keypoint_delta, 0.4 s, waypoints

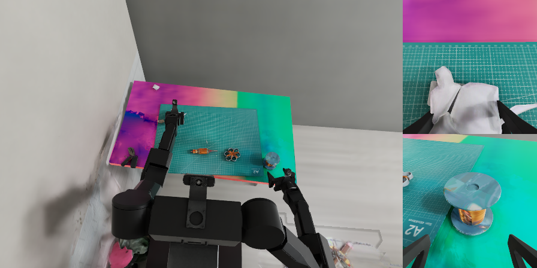R 410 1177 475, -23 38 90, 97 1 24, 84. L -120 1198 832, 4 70 71, 100 0 -5, 54. Camera 1228, 2 86 51, 100 -2 0

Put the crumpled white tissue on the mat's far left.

R500500500495500499504500501 L501505500517502497479500499
